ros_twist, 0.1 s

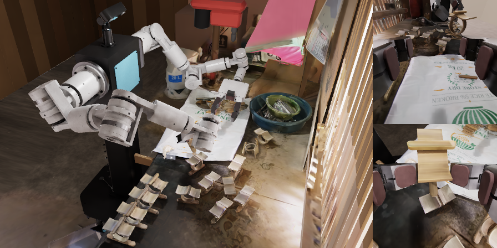R 416 -14 190, -35 61 -71, 85 53 2, 24. L 500 243 181, -3 -97 -25, -100 2 3, 101. Camera 826 -1243 1161, -28 78 -56, 94 34 0

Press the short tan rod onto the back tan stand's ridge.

right_twist: {linear: {x: -0.119, y: -0.203, z: -0.001}, angular: {x: -0.08, y: -0.07, z: 1.14}}
right_gripper: {position: 0.013}
left_twist: {linear: {x: 0.000, y: 0.000, z: 0.000}, angular: {x: 0.00, y: 0.00, z: 0.00}}
left_gripper: {position: 0.101}
